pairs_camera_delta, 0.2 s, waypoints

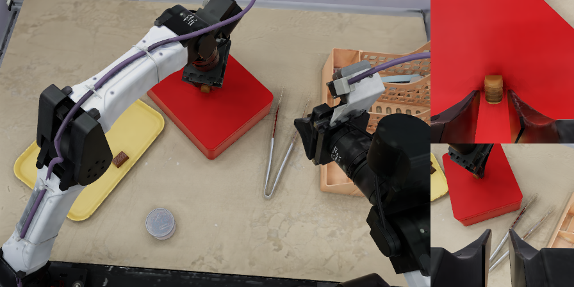R 148 -40 608, -39 -66 65, 92 -35 20, 18. L -21 -138 837, 7 -1 100, 98 20 -7, 33. Camera 808, 1 -39 -92

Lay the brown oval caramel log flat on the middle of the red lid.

R: position x=+0 y=+0 z=+0 grip=+1 | L: position x=+1 y=-7 z=-13 rotation rx=+1.5 ry=+1.4 rz=-0.6 grip=-1
